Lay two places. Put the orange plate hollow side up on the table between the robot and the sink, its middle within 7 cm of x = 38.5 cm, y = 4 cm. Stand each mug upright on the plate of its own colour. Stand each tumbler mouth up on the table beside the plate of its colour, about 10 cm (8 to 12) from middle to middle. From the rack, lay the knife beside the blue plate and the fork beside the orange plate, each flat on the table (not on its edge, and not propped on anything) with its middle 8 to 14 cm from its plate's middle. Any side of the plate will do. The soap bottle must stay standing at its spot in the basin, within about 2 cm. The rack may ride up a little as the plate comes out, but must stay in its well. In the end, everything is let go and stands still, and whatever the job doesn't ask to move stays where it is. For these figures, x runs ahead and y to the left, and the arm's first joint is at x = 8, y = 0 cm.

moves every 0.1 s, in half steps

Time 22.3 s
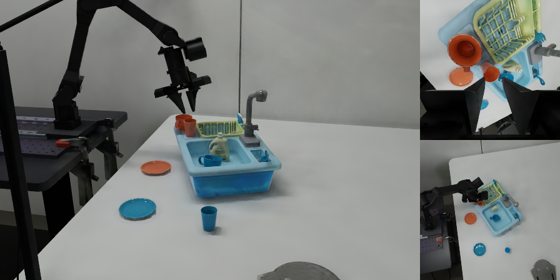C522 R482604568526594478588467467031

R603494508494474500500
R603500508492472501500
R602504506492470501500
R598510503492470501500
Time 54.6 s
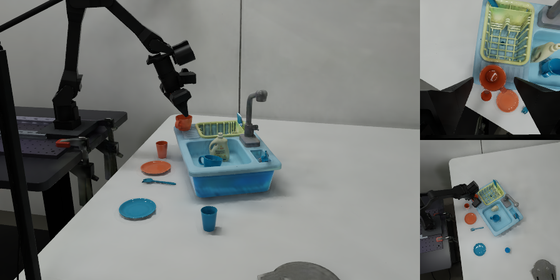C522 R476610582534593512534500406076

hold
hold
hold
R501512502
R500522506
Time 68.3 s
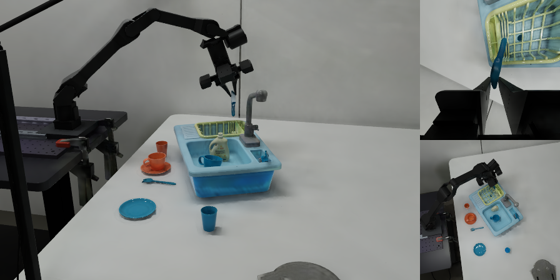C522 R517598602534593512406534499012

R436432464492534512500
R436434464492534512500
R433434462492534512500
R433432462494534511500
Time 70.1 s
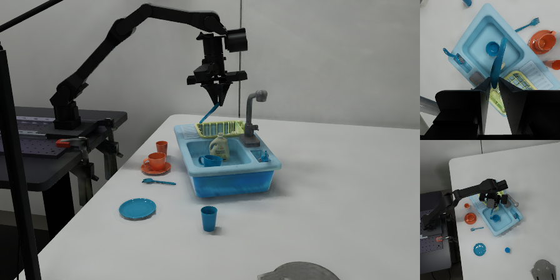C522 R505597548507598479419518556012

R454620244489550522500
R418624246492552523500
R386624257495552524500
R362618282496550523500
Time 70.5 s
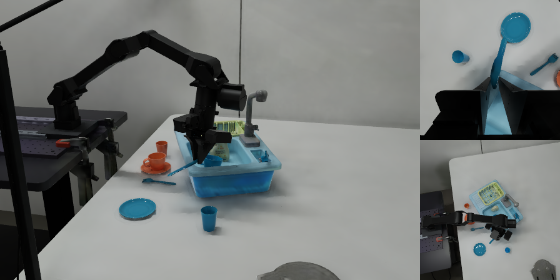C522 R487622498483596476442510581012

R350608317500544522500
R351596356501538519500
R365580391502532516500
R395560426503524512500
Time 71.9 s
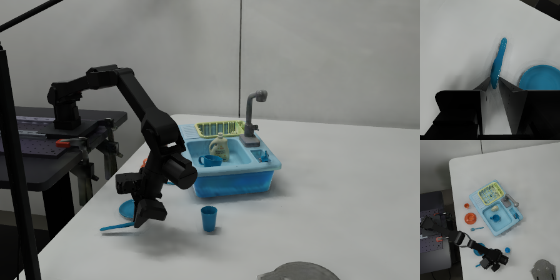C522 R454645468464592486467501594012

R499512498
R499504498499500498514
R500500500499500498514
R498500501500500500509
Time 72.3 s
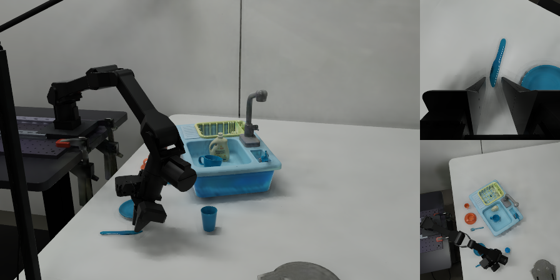C522 R454647467464592485467502594027

hold
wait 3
R501498502
R500496500
R504482500
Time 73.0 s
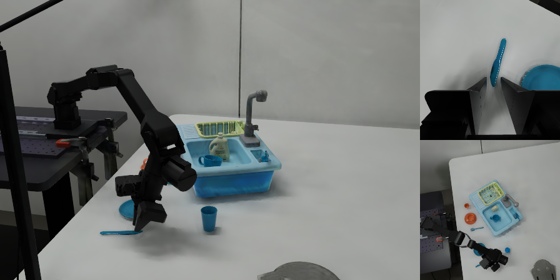C522 R454646467464592486467502594026

R508466503
R512460504499484498533
R516460502501470497533
R511478500501478497519
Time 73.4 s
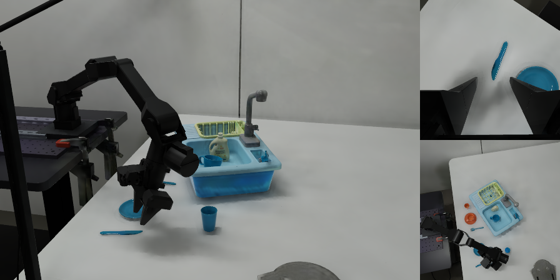C522 R456639468468593482456502590060

R506492498499492498500
hold
hold
hold
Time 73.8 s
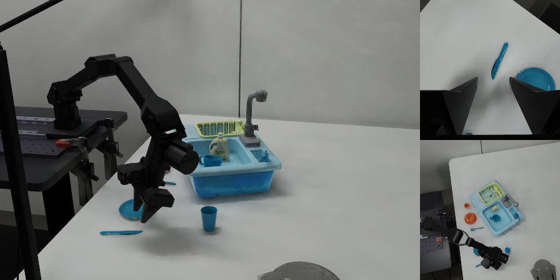C522 R456639468468593482454502589058

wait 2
R502500499500498500500
R513498499500490500500
R523496499500480500500
R536494498500468500500
R545494499500460500500
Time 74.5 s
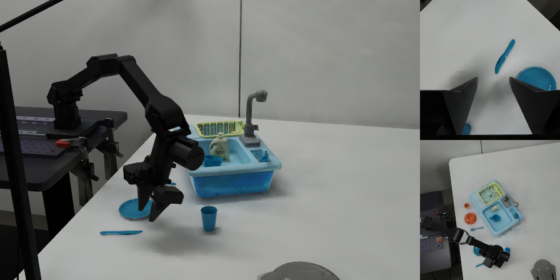C522 R461638468472593477441502581058

R554492500499454498500
R561490501497448499500
R566488503496444502500
R569486506496442502500
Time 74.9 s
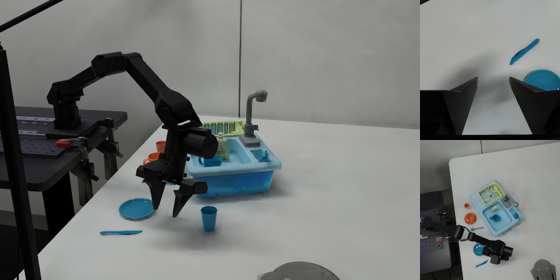C522 R473636469483593468416503554058

R570482508494440502500
R568482509493440503500
R569480511491442506500
R564480513490446506500
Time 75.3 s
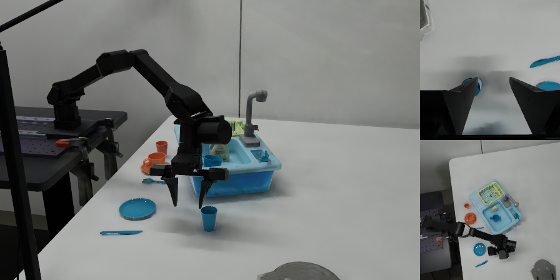C522 R486633470496591460401503516058

R559480513490450506500
R550486512491458506500
R541484509493466503500
R529490508493474503500
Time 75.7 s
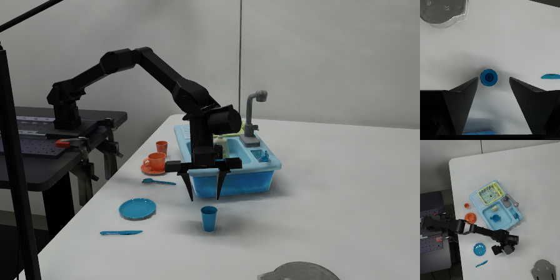C522 R496630472506589455401500488058

R517496504494484502500
R508498503498494501500
hold
hold
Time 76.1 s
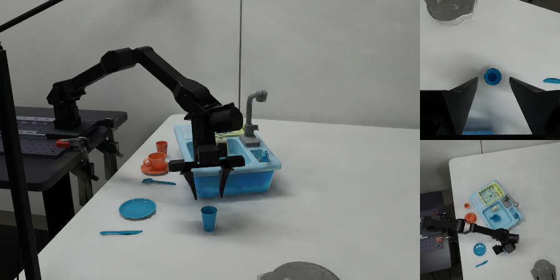C522 R497630473508589454402500483058

hold
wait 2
R500512496
R501524493
R501530493
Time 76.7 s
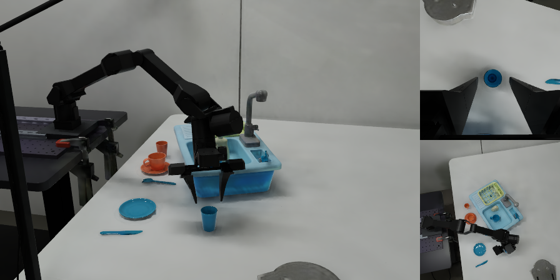C522 R497632472508589454401500483058

R503530492
R503522497
R503520497
R502522495
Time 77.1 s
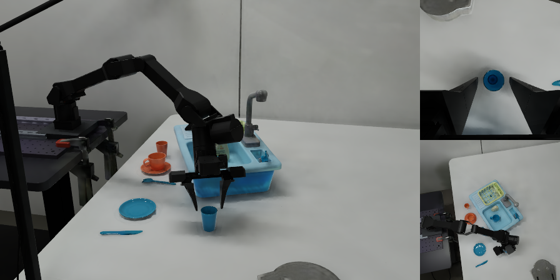C522 R498637471507588454401500483058

R501526493
R502522495
R503514497
R502506499500500500495
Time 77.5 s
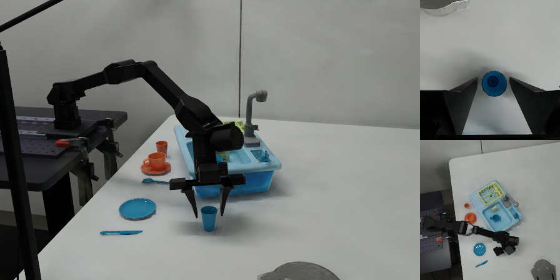C522 R498641470507588454401500483058

R499502498500500500495
R500502500500500500490
R500500500500500500490
R500500500500500500490
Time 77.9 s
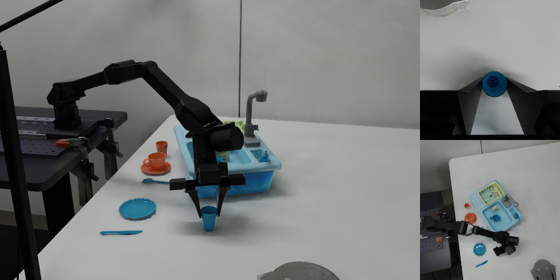C522 R498641470507588454401500484041

R500500500500500500490
R500500500500500500495
R500500500500500500490
R500502500500500500495
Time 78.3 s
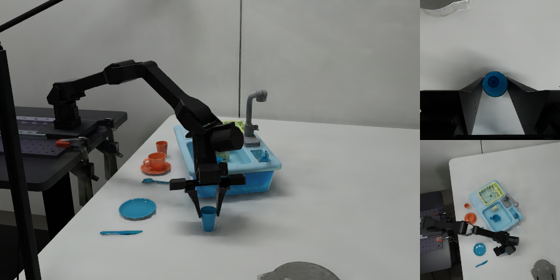C522 R498641470507588454401500484038

R500500500500500500495
R496482502500500500495
R494466500500500500505
R483458505502514499500
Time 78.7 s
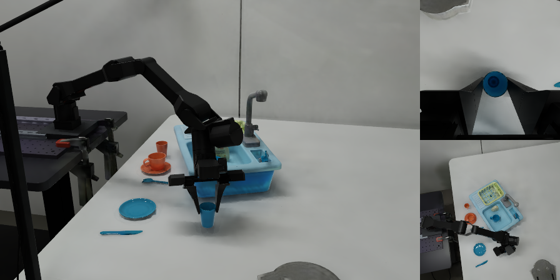C522 R497637470507589454401500484038

R473458509502528499500
R479480506501522502500
R493494503500508500500
hold
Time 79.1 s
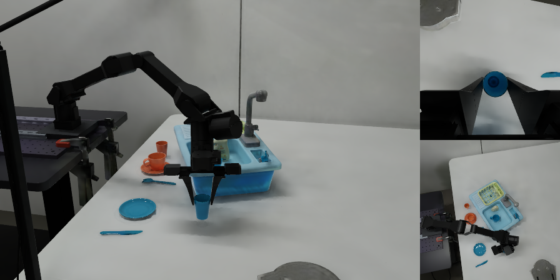C522 R494633471501589454400499496038

hold
hold
hold
R496500502
R484504502
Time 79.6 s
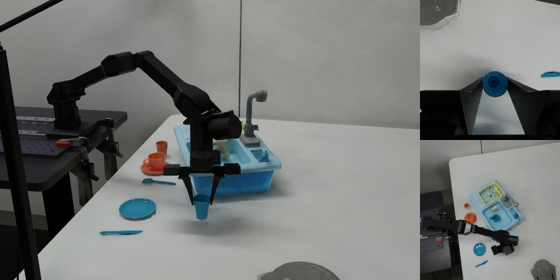C522 R493633471501589454400499496038

R468506502500504500500
R450512505500506500500
R440514511500506500500
R431514517500508500500
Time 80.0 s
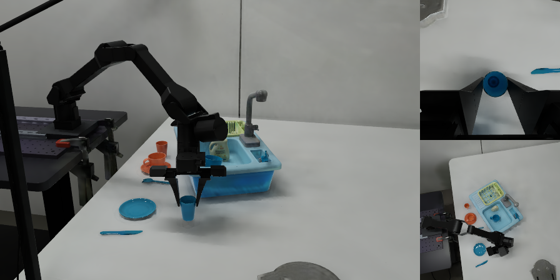C522 R485635472500589454400499499038

R428514520500508500500
R431512522500506500500
R443508519500504500500
R464504512
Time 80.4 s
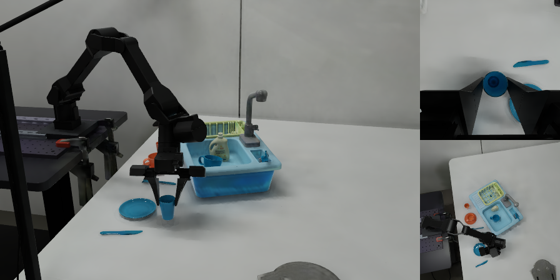C522 R471636477498589454400499503038

R487502505
hold
hold
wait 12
R500508500498502501500
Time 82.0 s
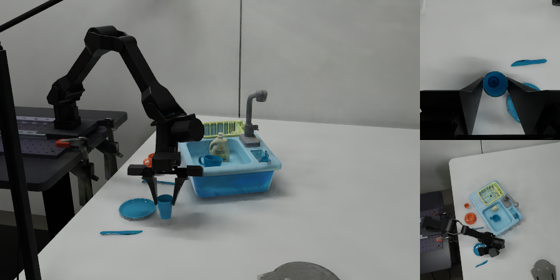C522 R470636477498589454400500504038

R499514498
R500522500
R498524501
R498514501501500502519
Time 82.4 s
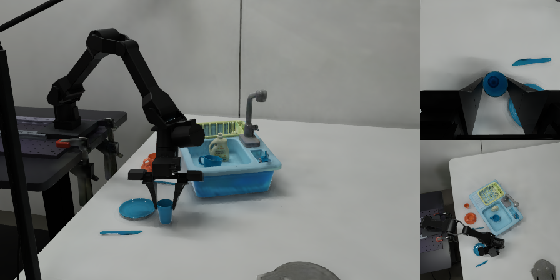C522 R470640477497588453400499504041

R498506501501500502519
R500500500500500500512
hold
hold
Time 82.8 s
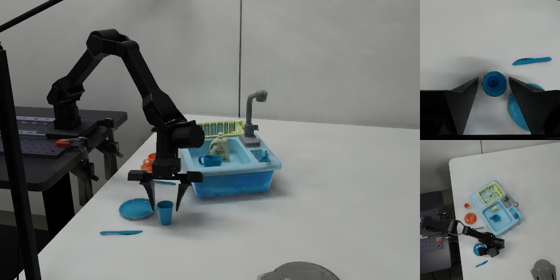C522 R470640477497588453400499504056

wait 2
R504480509
R506460521
R514442535503486503507
R517440543507472508507
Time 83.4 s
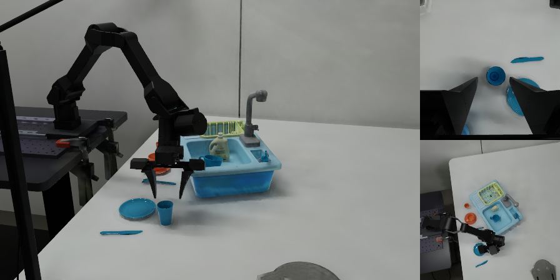C522 R472632482499589454400498499062

R523442551508464510510
R526444552507464508505
R526446554505464507510
R528446553505464507506
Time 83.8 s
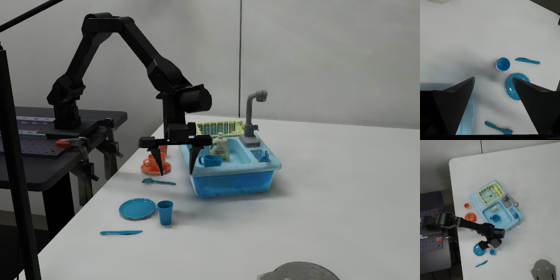C522 R476622490504591459403494477071

R518470534504478505500
R505490511503492501500
hold
hold
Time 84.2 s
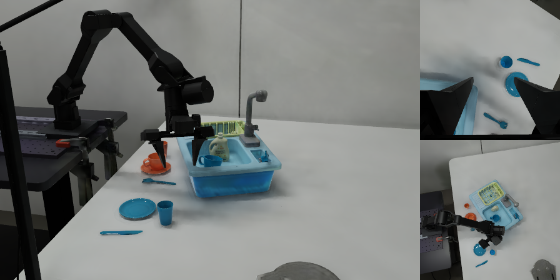C522 R478618494507592461406493467076

hold
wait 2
R501500502501498502500
R505504507502492504500
R512506514502482504500
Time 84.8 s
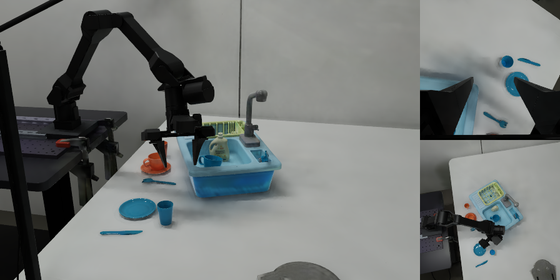C522 R479618495507592461407492465076

R518506523504472505500
R521506530505462507500
R528508536506454509500
R530508542506450509500
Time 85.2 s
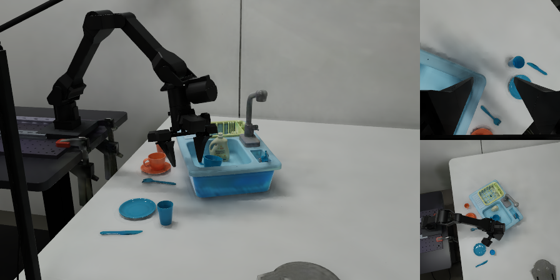C522 R483619501513594468421491440076

R532510547506446509500
R532510552505440507500
R533508556505436507500
R531508556502436506500
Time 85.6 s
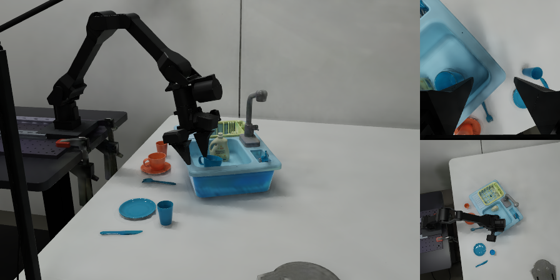C522 R490621511520596479453491412076

R532506558502436504500
R530506557501436502500
R527506556501436502500
R524504553502440499500
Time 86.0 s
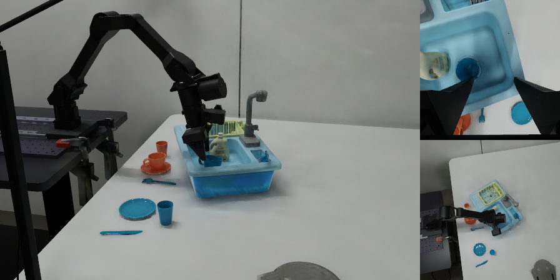C522 R495622521526596491495493400076

R522502549499446498500
R516504545499452498500
R515502542499458498500
R511502532499464498500
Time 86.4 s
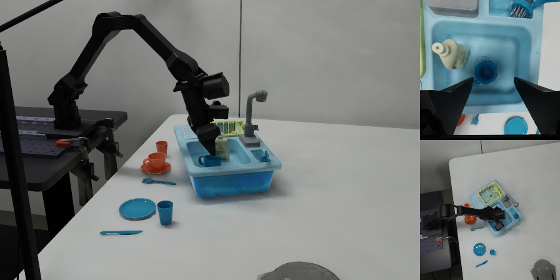C522 R499622530529596501526493404076

R510500524499474498500
R505502513500486500500
R502500506500494500500
hold
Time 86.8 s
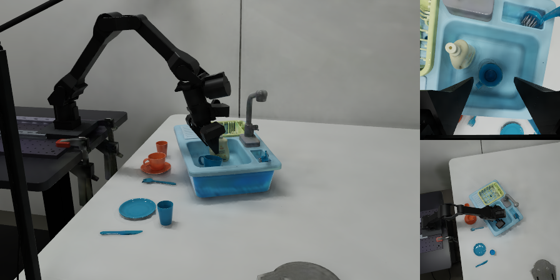C522 R500622532529596504535493407076

hold
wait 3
R502512504
R502524506
R502530506
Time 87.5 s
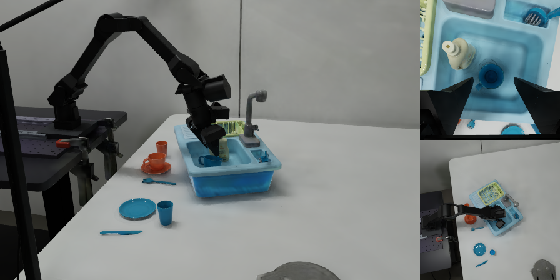C522 R500625533529595504536493407076

R502532506
R502522506
R503520501
R504526500
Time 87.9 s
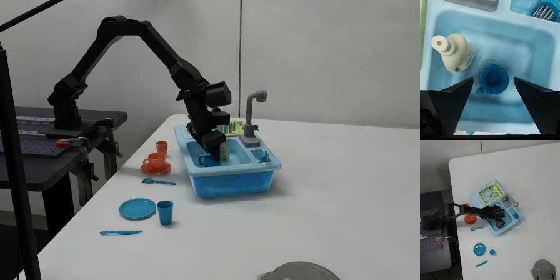C522 R501629534529595504536493407076

R504530500
R504524500
R502510499499500498495
R502502499499500498495
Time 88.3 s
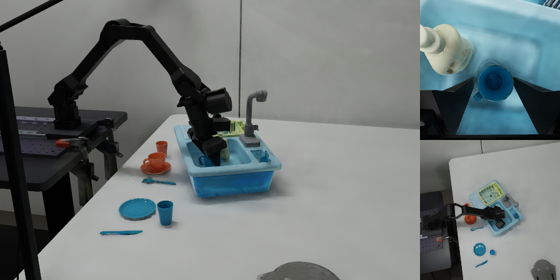C522 R501634534530595504536493407071

R500500500500500500490
R500498500500500500490
R502500499500500500490
R500502500500500500490
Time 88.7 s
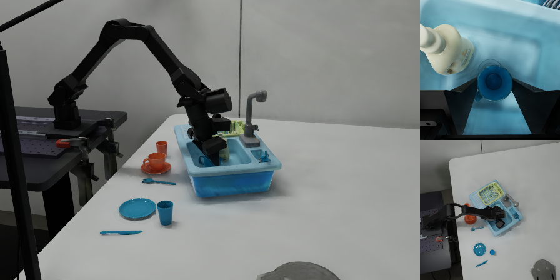C522 R501634534530595504536493407056

R502498499500500500490
R500500500500500500490
R500500500500500500490
R500502500500500500495
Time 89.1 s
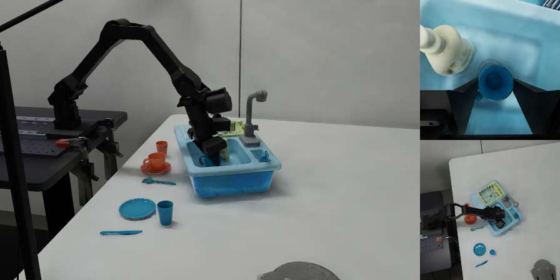C522 R502634534530595504536493407053

R500500500500500500495
R497484493500500500495
R497466486500500500505
R489442463503510497500
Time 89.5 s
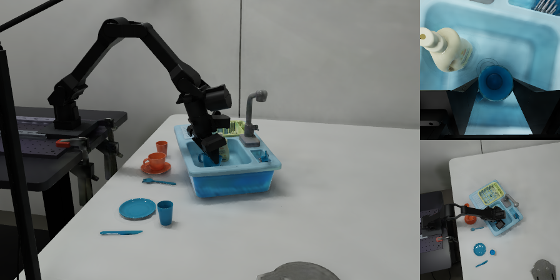C522 R501630532530595504535493406053

R485426448504520494500
R480424435505526491500
R481424432505526491500
R480426430505526491500
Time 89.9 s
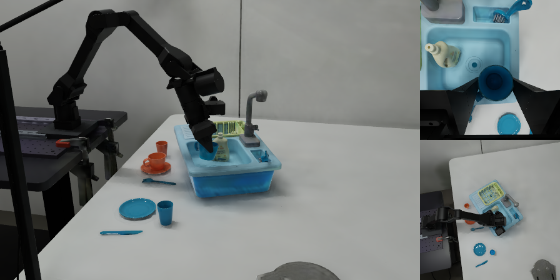C522 R497615519535594501518494402053

R480426430505526491500
R478428429505526491500
R480428428504526490500
R490458459502516495500
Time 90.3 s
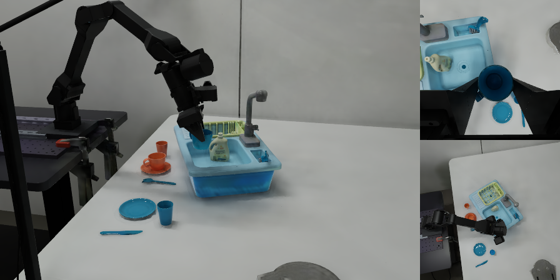C522 R493601505540592497500497400053

R497484486
R502500504
hold
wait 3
R495506493
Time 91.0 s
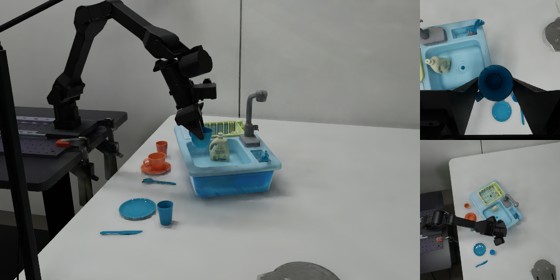C522 R493601504540592496499497400053

R481526480501504497500
R462552464501508497500
R439574451503512497500
R420586446503514497500
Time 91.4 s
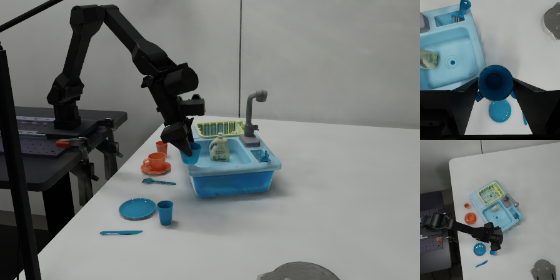C522 R486609498541591495494498400053

R403594453502516495500
R394590461500516496500
R389584476500516496500
R393572487500516496500
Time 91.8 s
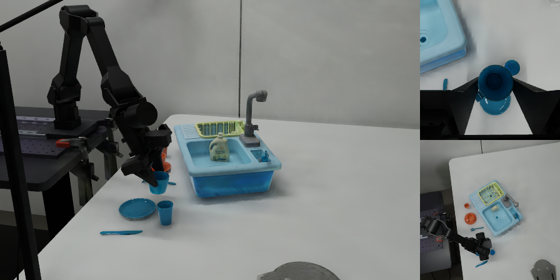C522 R462629490543590491480499402053

R408558501502514495500
R431540504500510496500
R457522507
R483510505
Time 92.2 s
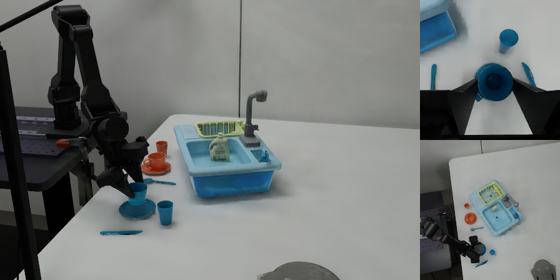C522 R450636491545588488474500403053

hold
hold
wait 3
R502510499
R502524499
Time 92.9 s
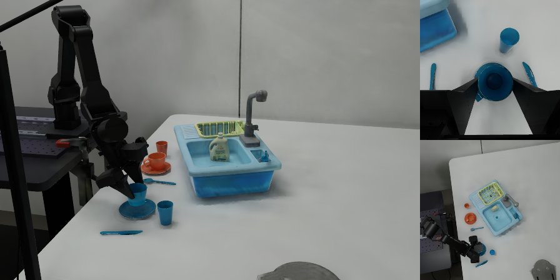C522 R450637491545588488475500403053

R501522497501502497500
R501520497
R500520500
R500512500500500500521
